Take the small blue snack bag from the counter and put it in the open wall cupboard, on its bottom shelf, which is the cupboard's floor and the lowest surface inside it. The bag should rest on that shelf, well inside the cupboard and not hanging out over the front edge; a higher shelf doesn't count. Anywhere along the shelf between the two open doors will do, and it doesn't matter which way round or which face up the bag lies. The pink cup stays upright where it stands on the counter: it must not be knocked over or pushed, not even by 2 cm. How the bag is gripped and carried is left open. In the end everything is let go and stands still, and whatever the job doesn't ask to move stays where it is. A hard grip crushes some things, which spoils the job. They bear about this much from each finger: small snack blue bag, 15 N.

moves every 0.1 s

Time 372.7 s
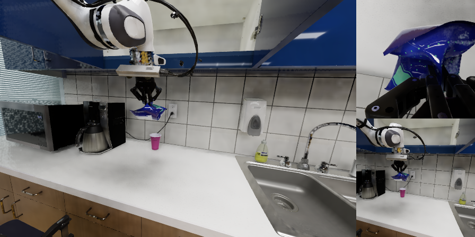C510 R467508378503593538400503500011e421432244

R498403490515512498500
R499404492515513497500
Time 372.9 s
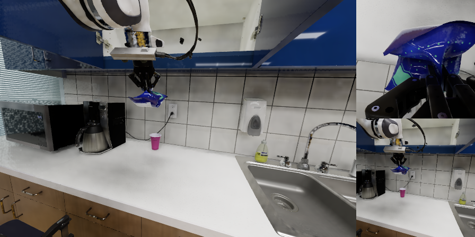C510 R467494377505589545400503506011e418434237

R499404493515513497500
R499405494515513497500
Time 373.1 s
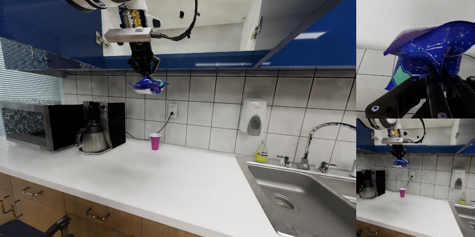C510 R467479377509585552401503513011e416436232

R499405495514512498500
R500406497513512498500
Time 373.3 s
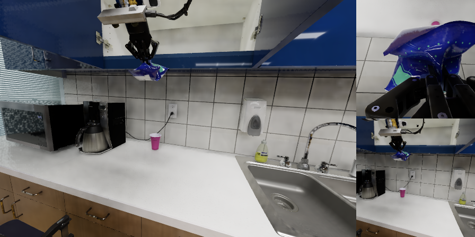C510 R467465376513580558402502519011e414437229

R501405499512511498500
R502406506511510498500
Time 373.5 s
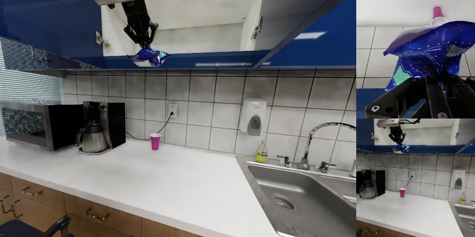C510 R467450375516576563403500524011e412438229

R503407513509510498500
R507412529507508498500
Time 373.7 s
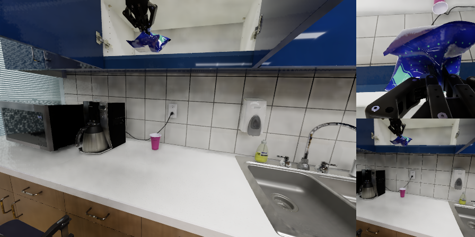C510 R467436376519571567404499528011e412437230

R510417544504507498500
R515432565501504498500
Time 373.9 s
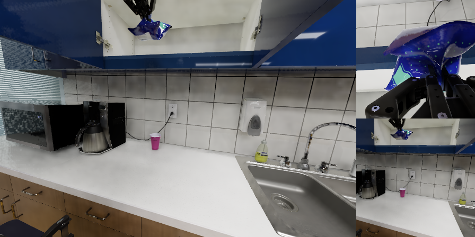C510 R467424379522569569405499531011e413435236

R519446580499503499500
R521466590
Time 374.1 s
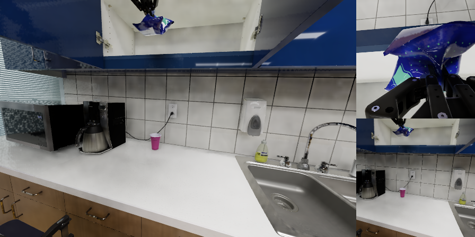C510 R469417389523568570405499532011e416432246

R522481593
R520495588
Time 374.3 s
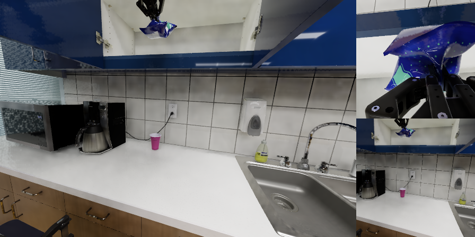C510 R472415401523569569406499533011e420429258

R518503582
R516510573
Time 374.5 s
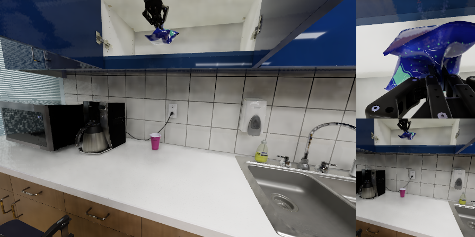C510 R475417412523570568406499533011e423429269

R514513566
R512516559
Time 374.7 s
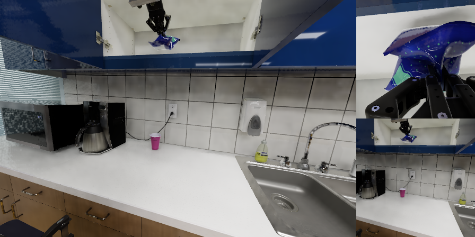C510 R477420420523571567406499533011e425430276

R511518555
R510521548
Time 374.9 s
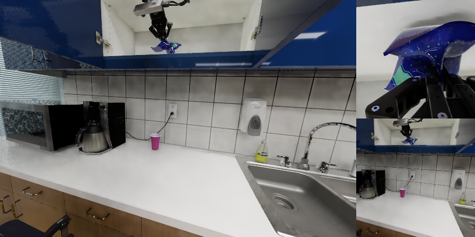C510 R478424427523571566406499533011e427431282

R509523543
R509515539
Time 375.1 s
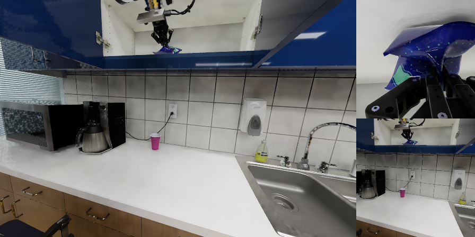C510 R480427432523571567406500533011e428432286

R509507536
R507506533
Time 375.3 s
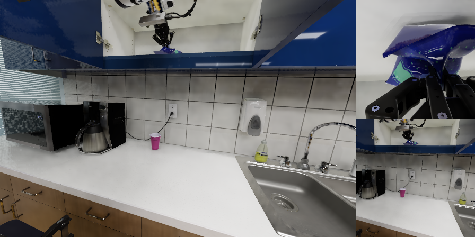C510 R481427436524570568406500533011e429433289

R507507532
R505507525
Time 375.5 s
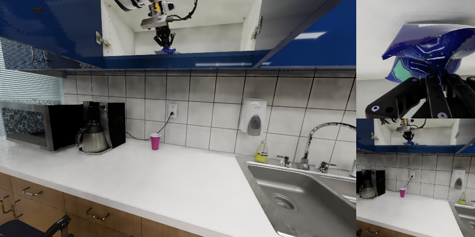C510 R482428439524569568406500533011e430434292

R503506518
R501506513
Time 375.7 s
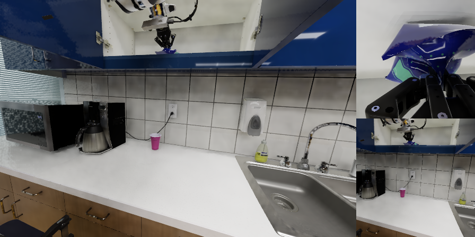C510 R483428441524569568406500533011e431435294

R500506509
R500506507
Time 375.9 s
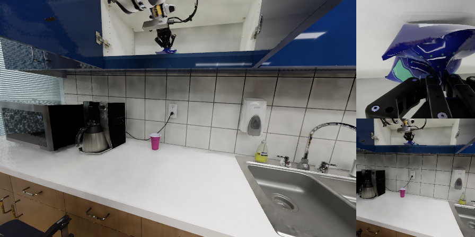C510 R483428441524569568406500533011e431435295

R499506506
R499506505
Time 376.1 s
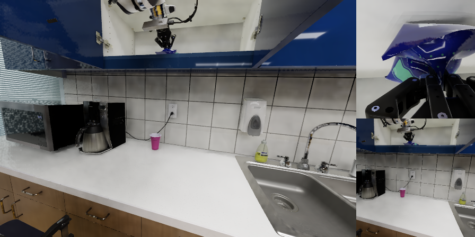C510 R482428442524569568406500533011e431435295

R500506504
R500506502
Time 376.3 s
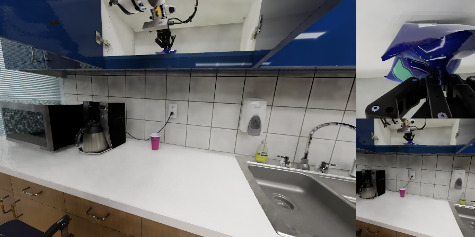C510 R482428443524569569406500533011e431436296

R500506501
R500505500
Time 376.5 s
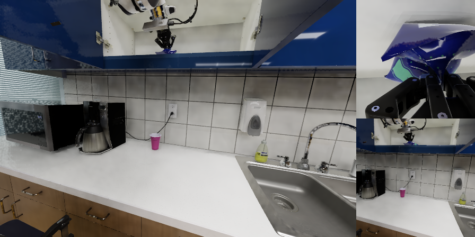C510 R482428443524569569406500533011e431436296

R500505499
R500505499499500500540
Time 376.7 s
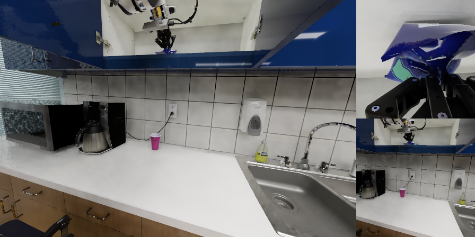C510 R482428443524569569406500533012e431436296

R500505499499500500540
R500505499499500500540
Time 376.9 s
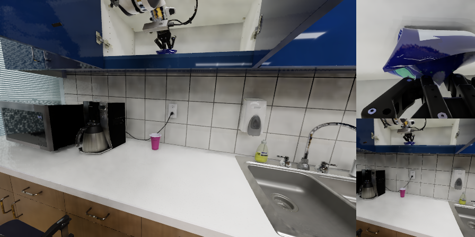C510 R482430444523570568406500533026e432436297

R501500498500500500540
R499489492501500500540
